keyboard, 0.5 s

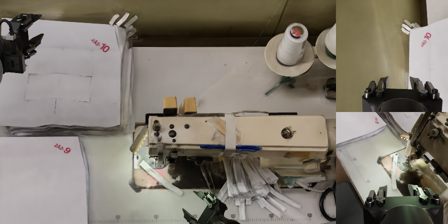R 55 1221 200, -40 76 51, 53 -26 81, 50. L -315 1091 609, 24 65 72, -2 75 -66, 50. Camera 1335, 0 94 33, 100 0 0

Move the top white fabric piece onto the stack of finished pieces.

-
